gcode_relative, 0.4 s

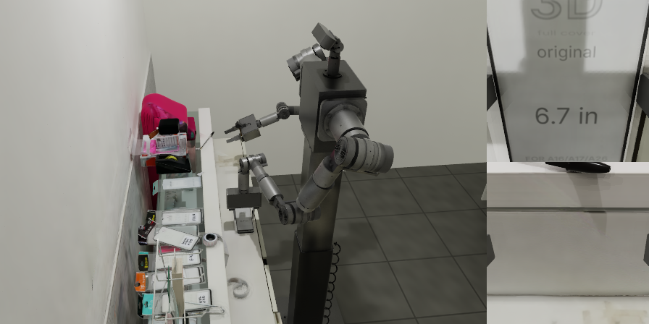R 366 -413 211, 93 1 -37, 2 -100 1, 80. L 330 -12 27, -1 -6 -100, -100 1 1, 74. Camera 495 1559 1407, -9 -82 -56, -99 10 0

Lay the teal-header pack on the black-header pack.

T2 G91 G1 X1.2 Y-1.7 Z-3.2 A0.2 B-0.2 C0.2 S80.0
